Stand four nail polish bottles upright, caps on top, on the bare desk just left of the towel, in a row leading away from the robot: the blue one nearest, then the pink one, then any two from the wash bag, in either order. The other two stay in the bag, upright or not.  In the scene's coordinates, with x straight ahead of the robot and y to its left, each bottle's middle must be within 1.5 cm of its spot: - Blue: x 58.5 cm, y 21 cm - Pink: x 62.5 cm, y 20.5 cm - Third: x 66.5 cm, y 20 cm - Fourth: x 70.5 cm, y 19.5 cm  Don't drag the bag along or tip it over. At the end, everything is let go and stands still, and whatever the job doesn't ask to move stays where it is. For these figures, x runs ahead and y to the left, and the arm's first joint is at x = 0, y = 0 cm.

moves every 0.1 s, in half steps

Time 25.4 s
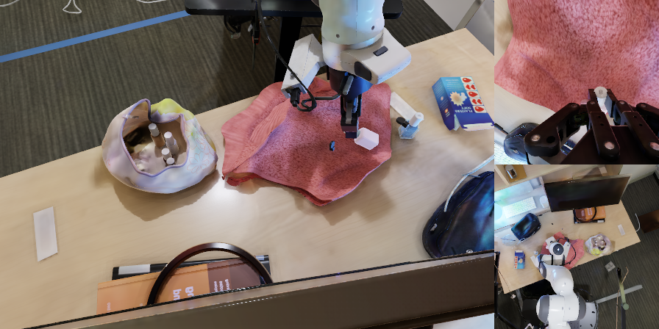C563 R554636340522595479528514595017e520497434

R505462507506556523490
R507472510509556520490
R509480516514554520490
R510488515517554520490
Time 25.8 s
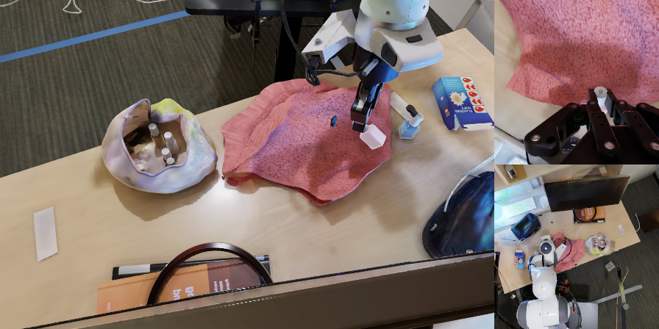C563 R555629340505598479551515585017e537491438

R511492509519552521490
R513498505521552519490
R514504502522552517490
R514510500523552515490
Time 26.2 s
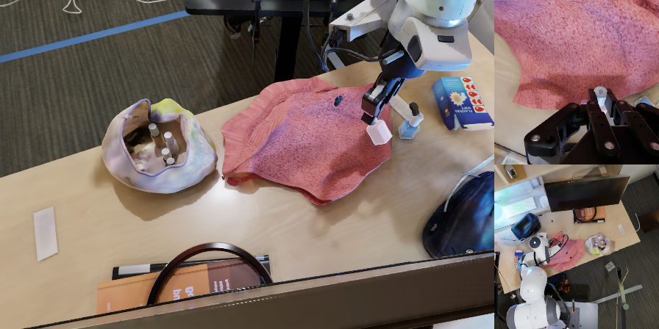C563 R559625341492599490571513569017e546490440

R517516496523550515490
R519526492525550514490
R521534488526550513490
R522540487528550512490
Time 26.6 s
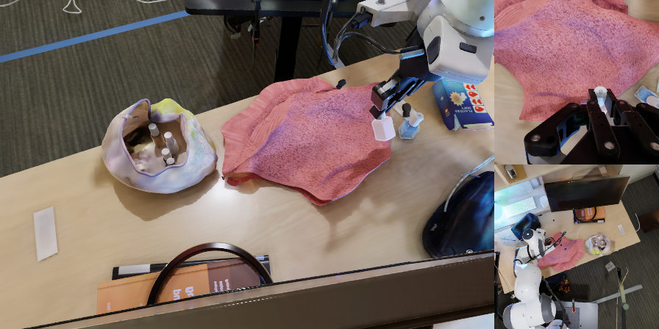C563 R561621342484599504585512551017e551493438

R527544486529552509490
R531546485529552506490
R534546486530552504490
R534548486530552501490
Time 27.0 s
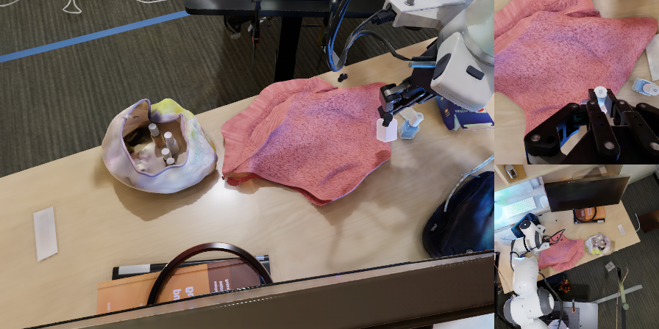C563 R565621341483596521595511528017e554500432

R536548485529552499490
R536548485530552498490
R536550485531552495490
R533550484530554494490
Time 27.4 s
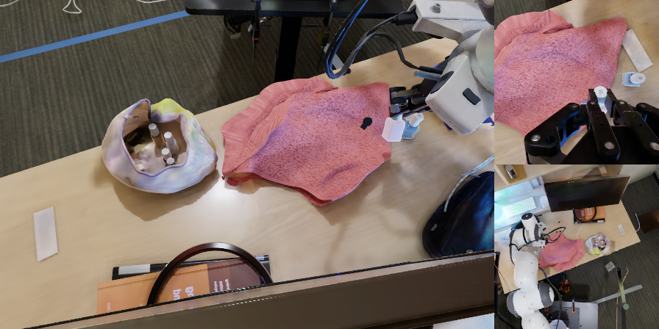C563 R570620341490593536599509504017e555510425

R533552484530554491490
R533552484528554488490
R536552485528554485490
R537552486527554483490
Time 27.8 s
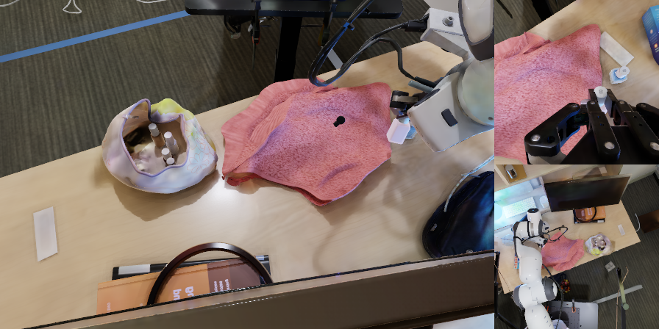C563 R574621340503588548598508479017e553522419

R538552488528554480490
R538554488528556480490
R536554489527556479490
R534554488525556477490
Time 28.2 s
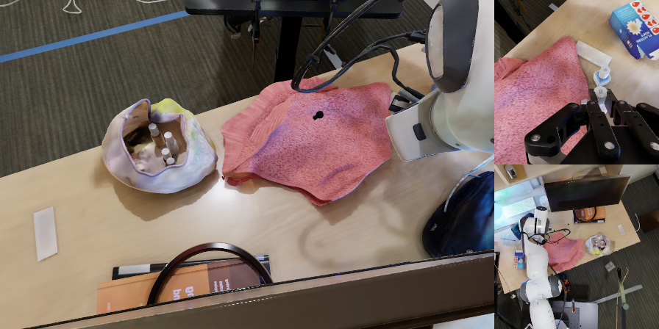C563 R579624339522581554589506456017e548531415

R532552490524556475490
R530550494523556474490
R528550495522558472490
R525552494519558472490
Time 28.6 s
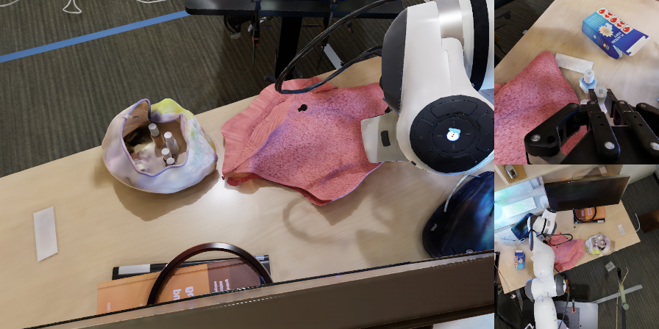C563 R582626338542573553576503435017e543535413

R525556497519560472490
R522558499516556474490
R518552504515548477490
R516544508513542481490
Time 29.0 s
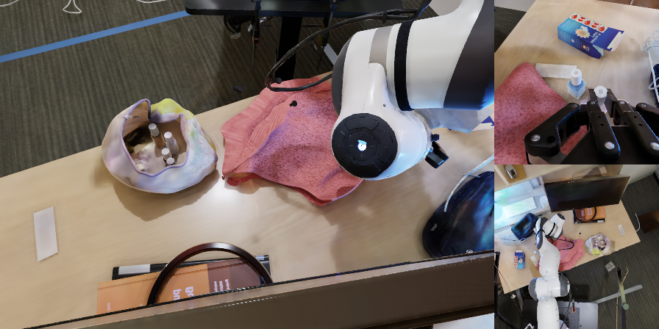C563 R585632337561565546560501420017e538535413

R513538508510530486490
R511534509506522491490
R510534507504516492490
R509534506503512493490
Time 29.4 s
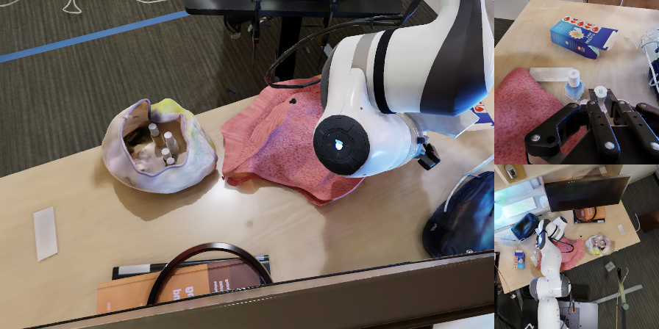C563 R586634338565562544555501417017e537534413

R506530505503512493490
R504528502503512493490
R502528503503512493490
R502526503503512493490
R501526502503512493490
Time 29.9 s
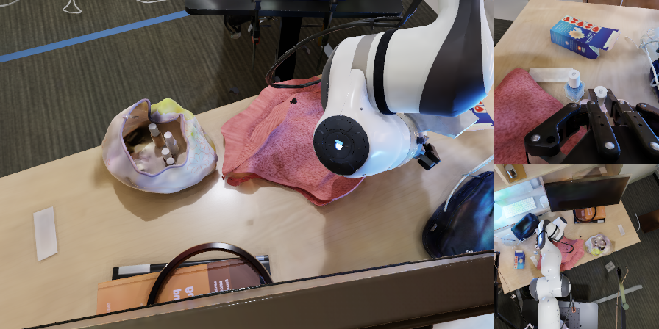C563 R586635338566562543555501416017e537534413

R503526500503512493490
R501522502502508496490
R501516502502506496490
R502510499
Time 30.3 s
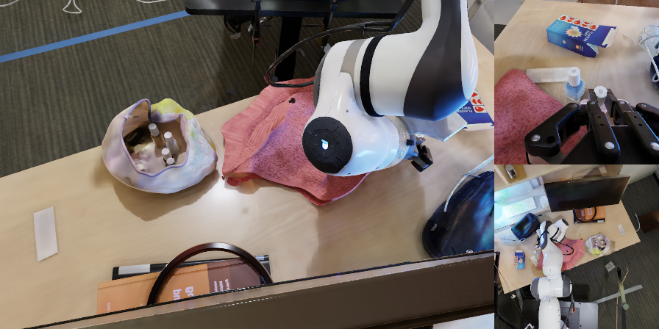C563 R586637338569560541551501414017e536534413

R503506498
R502504496
R502502496
hold
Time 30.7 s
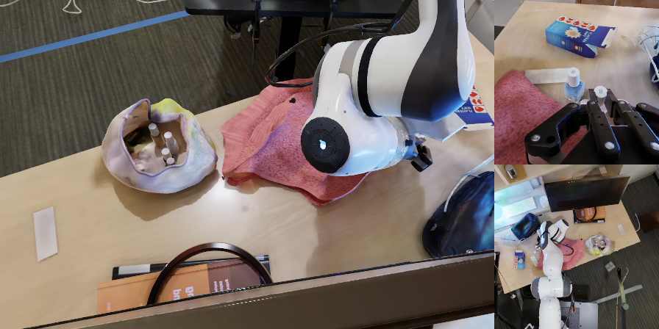C563 R586638338569559541550501414017e535535413

R500502497
R500504497
R500502497
R499502496
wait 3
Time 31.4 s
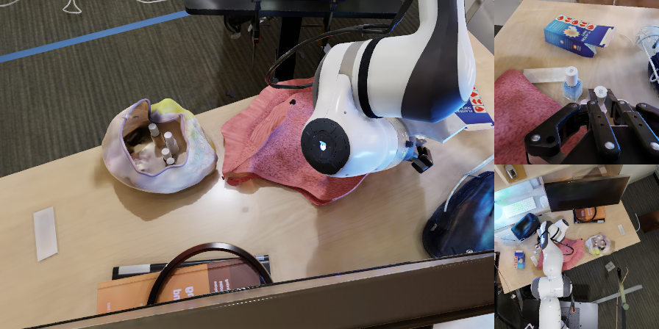C563 R586638338570559541550500413017e535535413

R500502503
R498502504
R498502504
R498502504
R498502504
R498502504500498500525
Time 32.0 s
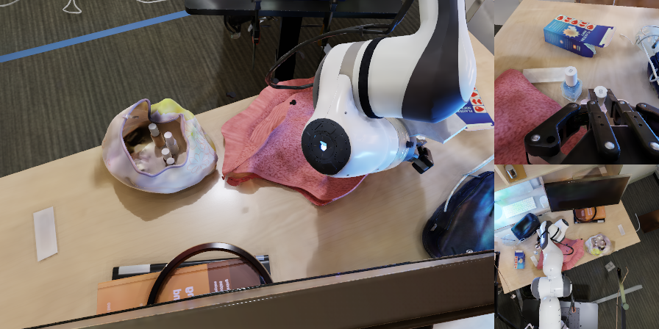C563 R587638337570559541550500414017e535535413

R500502503500498500525
R500502503500498500525
R500500503500498500517
R492478499500498500507
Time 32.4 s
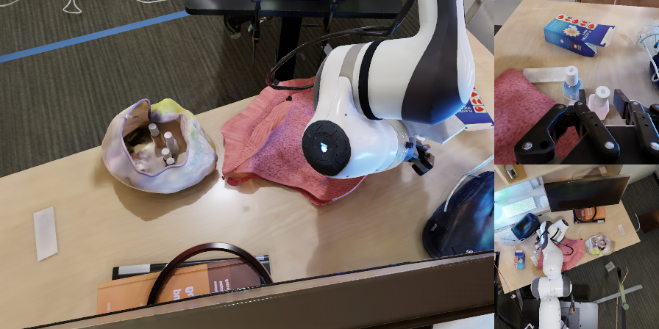C563 R587639338569559541551500414043e536536413

R482458496
R465430493496492508500
R451408493492484513500
R430406495490478517500
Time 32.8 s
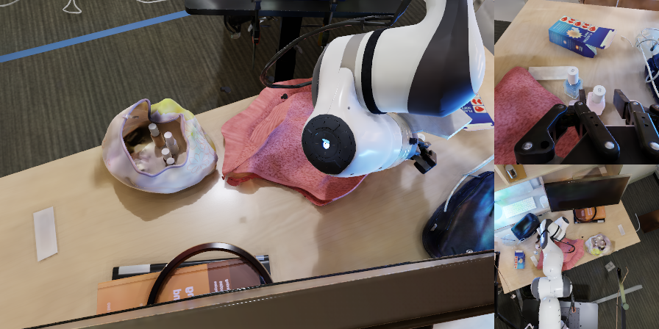C563 R583632336566562542554499416043e535534413

R419414496489474520500
R412430496489474520500
R406452498488474518500
R402470496487474516500
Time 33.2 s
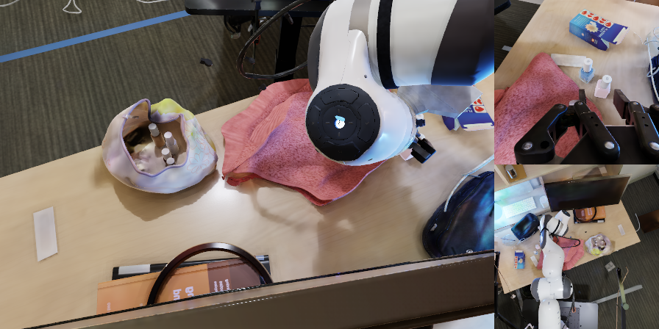C563 R570622334554570546565500424043e534530414

R397478497487474516500
R424484500491482511500
R423482498490482510500
R417482497488478511500
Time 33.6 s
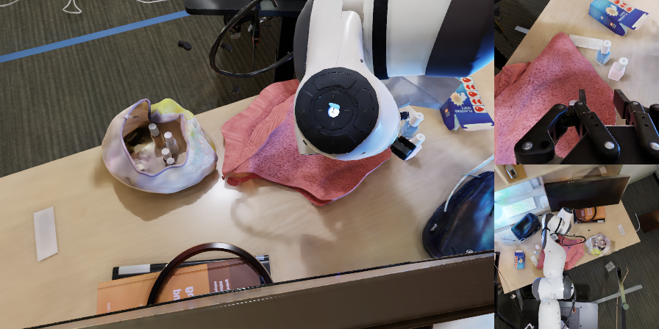C563 R558621333544577546572500431043e533530414

R404478497486476512500
R424478497490482510500
R423476498490482510500
R416476499487478509500
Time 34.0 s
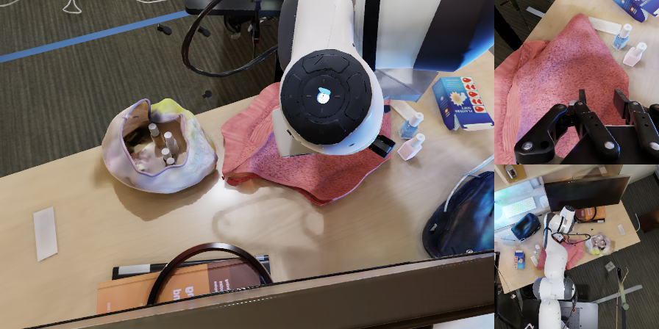C563 R547621332535582546579501438043e531529414

R403474498485476510500
R426476499489482508500
R423476496487482506500
R418478495484480509500
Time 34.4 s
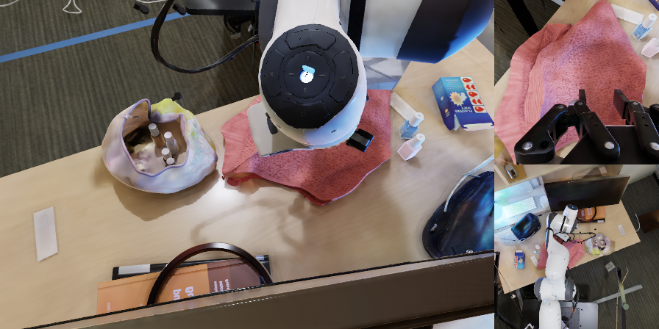C563 R535619331527586544585501447043e530528415

R405478491483476510500
R427482493486482508500
R424482497485482506500
R419486496482480506500
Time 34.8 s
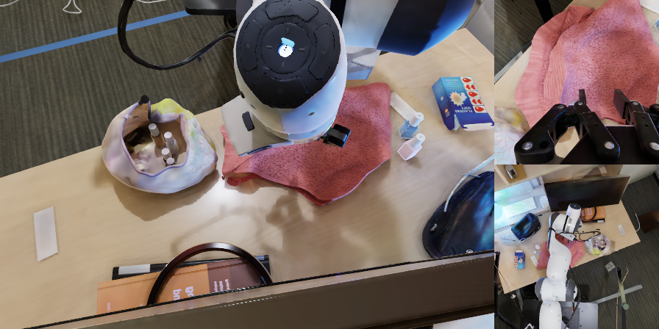C563 R524617329519589541590501455043e528526415

R404486497479476508500
R426486503483482504500
R426484506483482504500
R421486507482480506500
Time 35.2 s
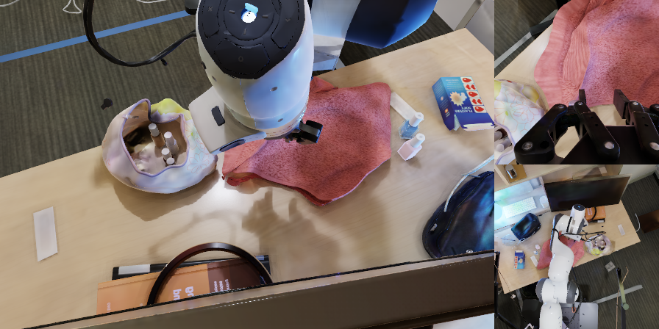C563 R512616327512593535593501464043e526522417

R407488504479476505500
R431488510483482504500
R428488512484480502500
R422490511482478503500
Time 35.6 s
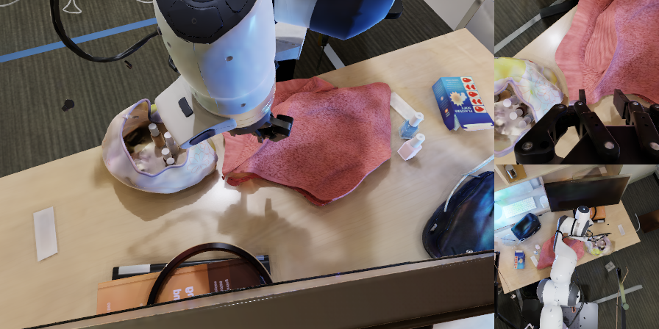C563 R500616326507596528596501474043e524519419

R410490508479474505500
R432490511482482503500
R430490513482480503500
R426492513481478501500
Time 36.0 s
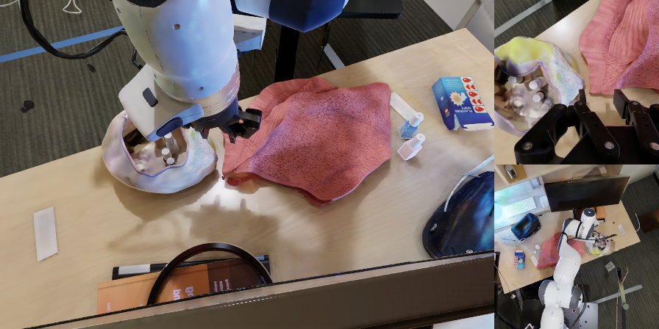C563 R488616325503598521599501483043e521515421

R414492510480474502500
R433492513484482502500
R433494513484482502500
R439494511483480500500
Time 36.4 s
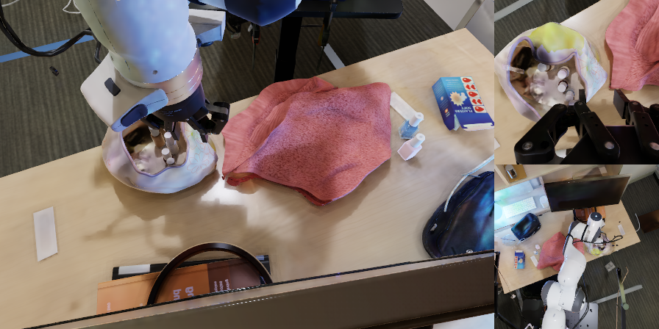C563 R476616324500599514600501492043e517513422

R441494510483480500500
R446494511483482500500
R468492510487486499500
R478492511489488498500
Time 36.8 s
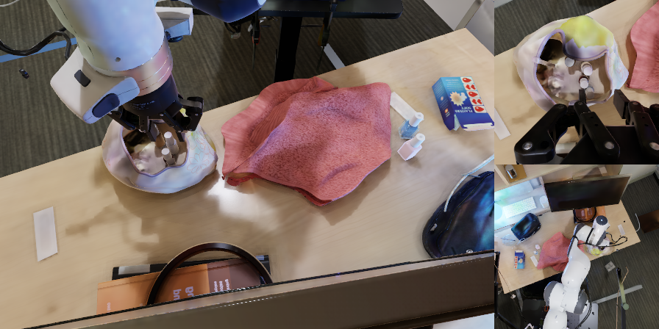C563 R467617325499600508600501500043e514513424

R486492508489490498500
R487492506489490498500
R487492506489492498500
R489492508490492497500
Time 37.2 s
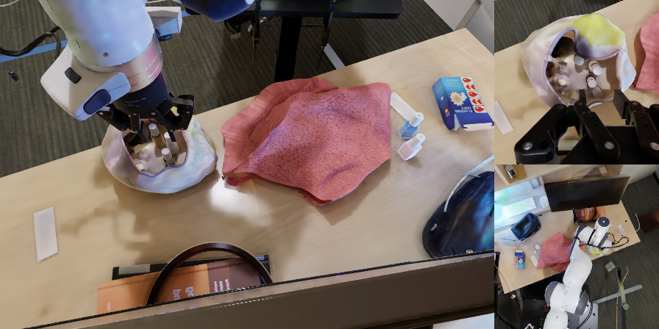C563 R464617325498600505600502503043e513512424

R489492508490492497500
R490492507490492497500
R492492506490494497500
R499490506490494497500
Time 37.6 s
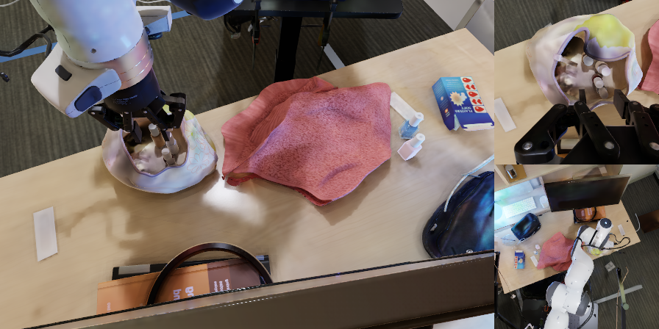C563 R461618325498600504600502506043e512512425

R503490505492496496500
R509490506492498496500
R509490506493498497500
R509490506493498497500
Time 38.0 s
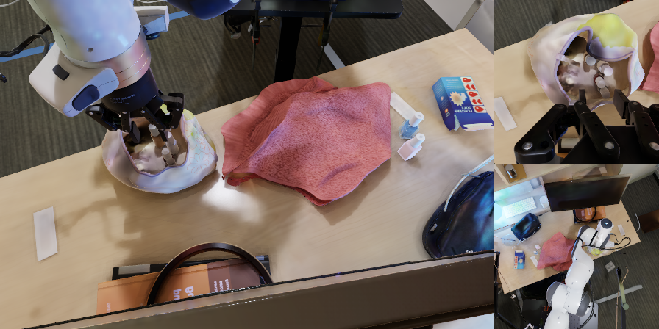C563 R460618324498600503600502507043e511512425

R509490506493498497500
R510492510
R508498514
R506504515
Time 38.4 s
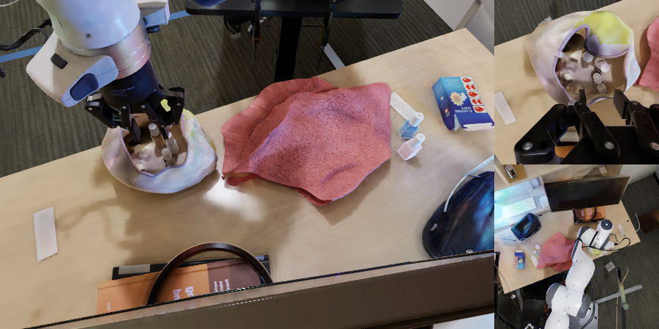C563 R461615324499600500600501508043e511509427

R503508510
R501508504
R497506500
R498504497
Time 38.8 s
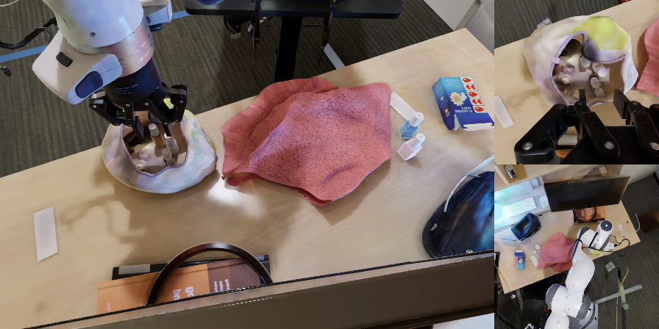C563 R462616326500600500600500508043e511508427

R497502495
R497500495
R497500495
R497500495
R497500495
R497500495
R497502495
R498502497
R498504497
R498504497
R499504498
R499504498
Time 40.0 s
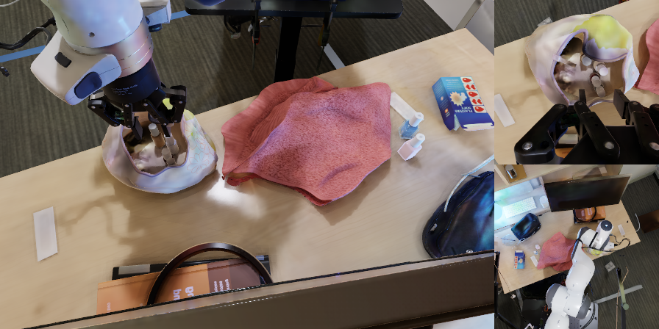C563 R462616325499600500600501508043e511509427

hold
hold
hold
hold
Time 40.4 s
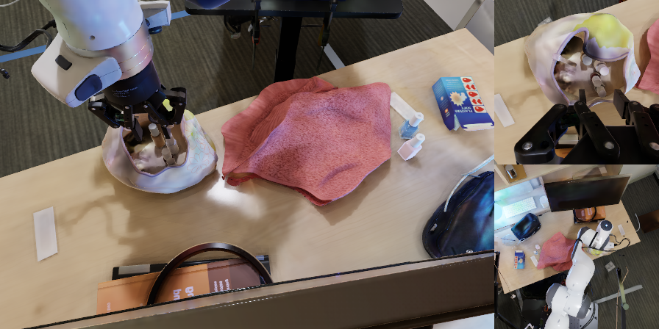C563 R462617325499600500600501508043e511509427

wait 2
R500514500
R499530496
R499552496
R498564494
R499554491
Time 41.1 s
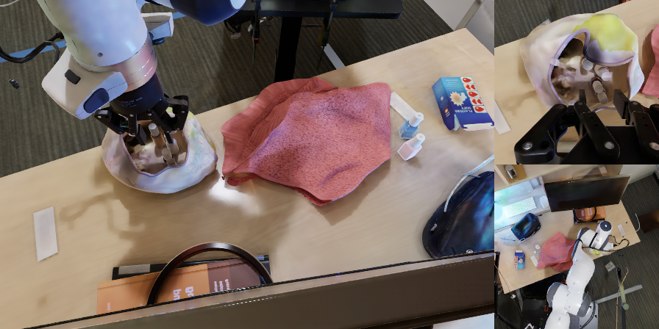C563 R462623326499600502600501508043e510512425

R497550490
R499540488
R499534488
R500526490
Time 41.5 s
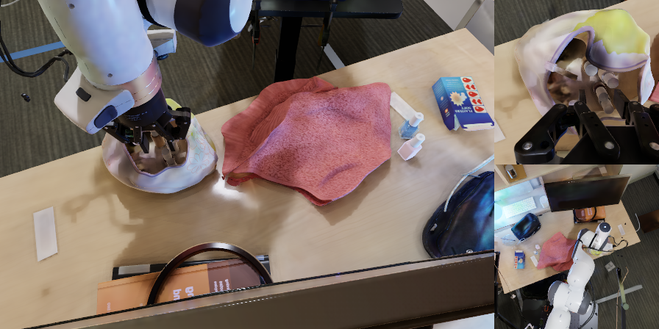C563 R461629326499600502600501508043e510515424

R502522489
R502520489
R502520489
R502520489
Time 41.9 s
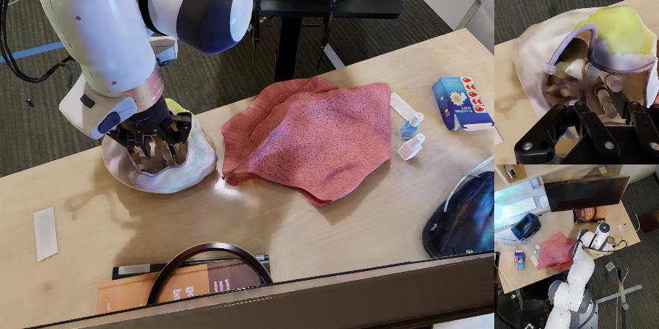C563 R461632326499600502600501508043e510517423

R505516494
R507510500
R507506500
R507502500
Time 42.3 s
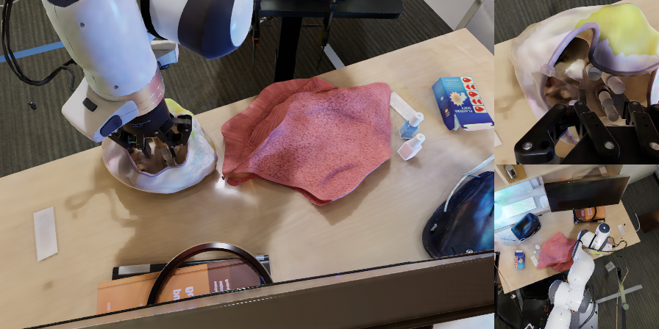C563 R461633326498600502600502508043e510518423

R507502500
R507502500
R508502501
R507500503
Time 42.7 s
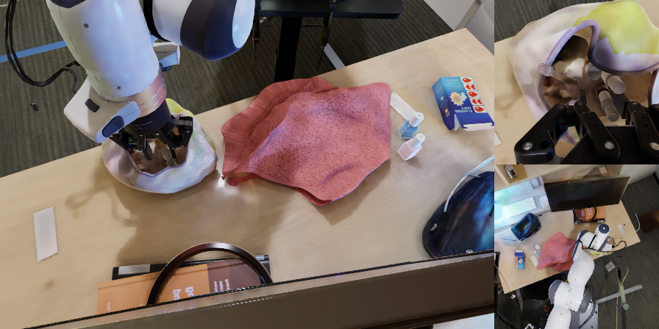C563 R461634325498600501600502508043e510518423

R507496503
R505492504
R502490503
R502492503
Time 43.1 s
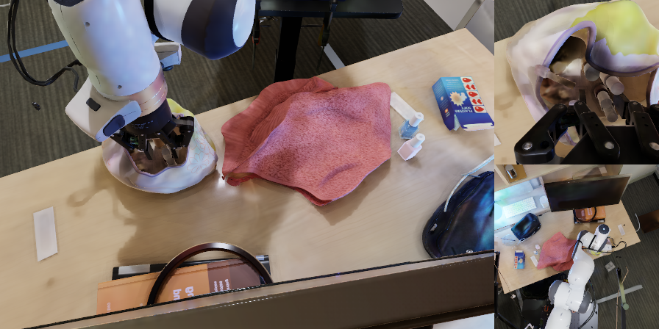C563 R462634325499600500600501508043e510517423

R502494503
hold
hold
hold
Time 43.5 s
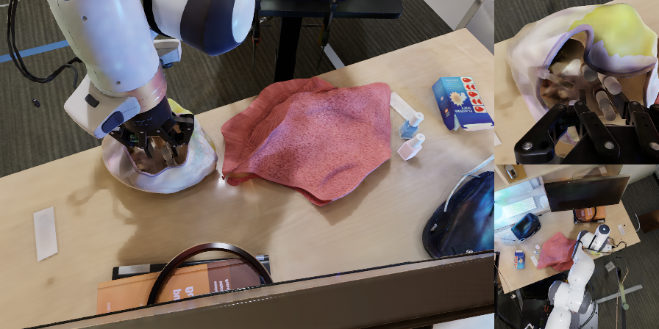C563 R462633326499600500600501507043e510516423

hold
hold
hold
R502502499500498500482
R506502498500498500482
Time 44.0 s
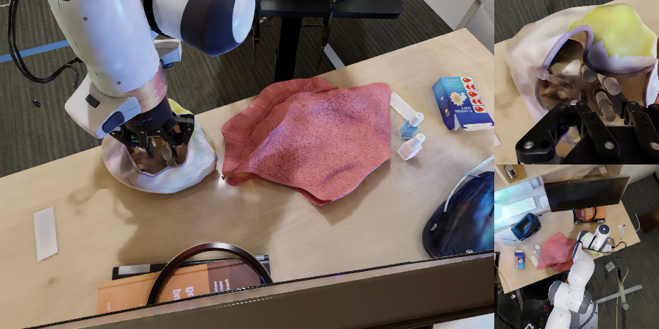C563 R462633326499600500600501507034e510516423

R506502498500498500460
R504500499500500500470
R502500499500500500478
R500500500500500500485
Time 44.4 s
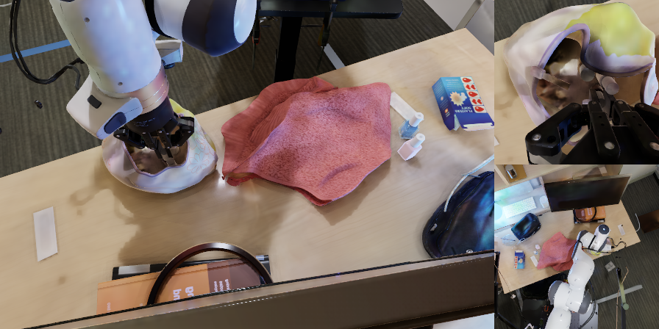C563 R463634326500600500600500507014e510516423

R500500500500500500486
R500500500500500500486
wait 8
R488484501
R478468503
R476438505
R479412505
R496386508
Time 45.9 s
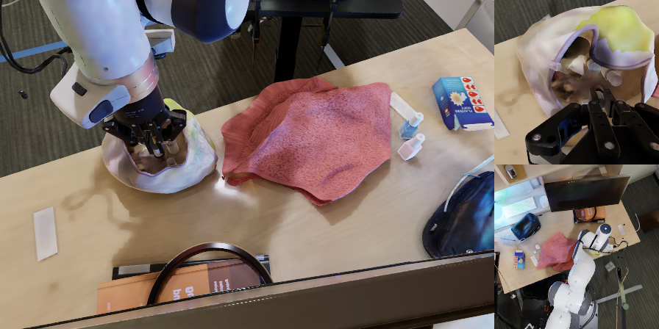C563 R460626325499600498600501507014e510513425

R509368509504502499490
R541394510506502498490
R568426513507504500490
R591460514507506500490
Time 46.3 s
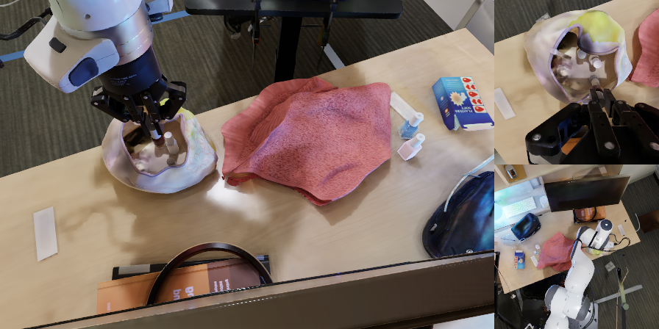C563 R465611324500600497600500507014e512506429

R573486517507506503490
R574500518507506503490
R572504518505508504490
R578504516503508505490
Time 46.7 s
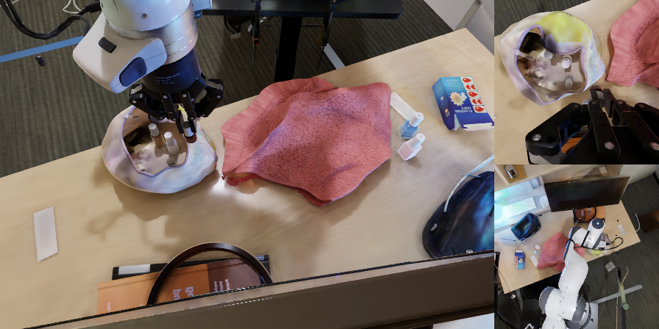C563 R479610325502600500600498506014e517502430

R561502510502508506490
R567502509502506506490
R569504507502508506490
R579506508500508507490
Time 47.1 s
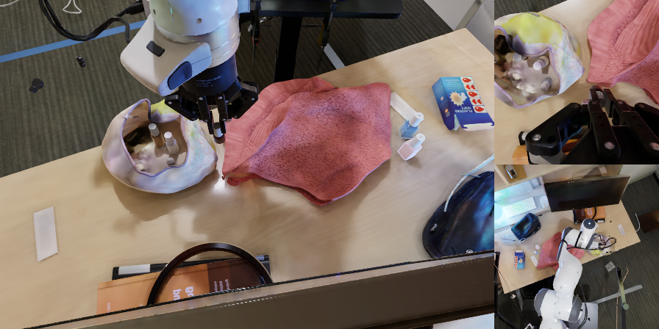C563 R490612325502600501600498504014e522499431

R561504506500506507490
R566504507500506507490
R568506506499506506490
R578508506499506506490
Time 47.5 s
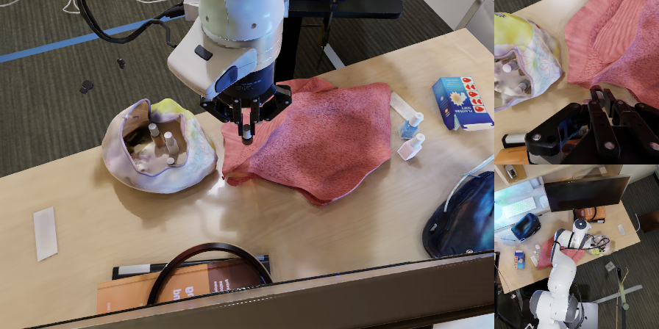C563 R502614326502600500600498502014e526498431

R562506505499506506490
R567506504500506507490
R568506503500506507490
R577508502500506507490
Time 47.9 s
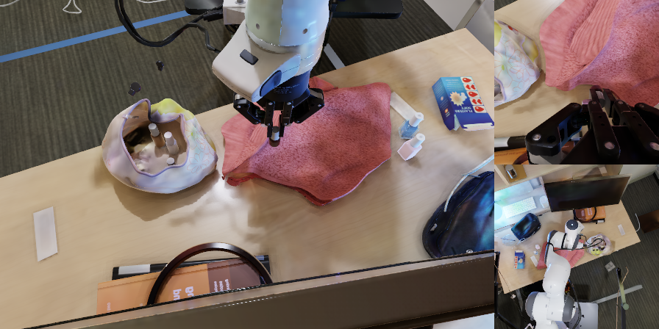C563 R514615326502600501600498500014e530497432

R562506500499506506490
R564508501499506506490
R567508501499506506490
R574510501499506506490
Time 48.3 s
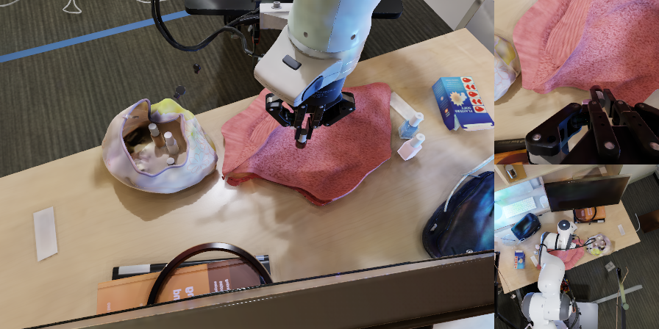C563 R526618327503600501600497499014e534496432

R560508499500506507490
R565508498500506507490
R569510497497506507490
R578514496497506507490
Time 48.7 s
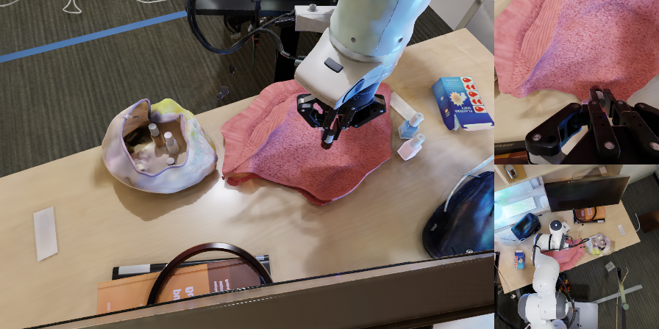C563 R538619327502600501600498497014e538496432

R561514496497506507490
R563516495499506506490
R566518493499506506490
R576522490499506506490
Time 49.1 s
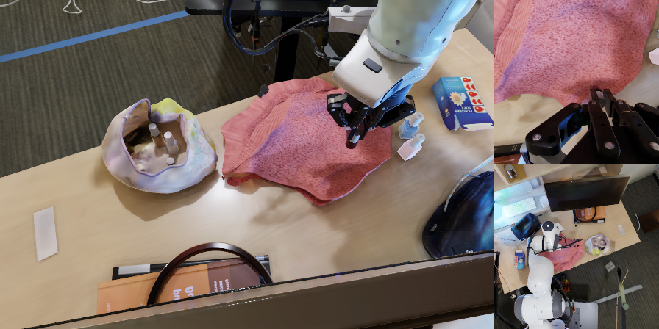C563 R549620329502600501600498496014e542497432

R562522488497506507490
R566524485497506507490
R570526485497506507490
R579526483497506507490
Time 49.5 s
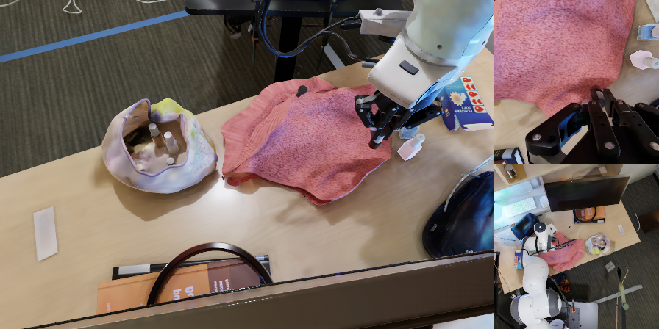C563 R561622330502600501600498494014e546498432

R564522479497506507490
R569524476497506507490
R570526475499506506490
R579530473499506506490
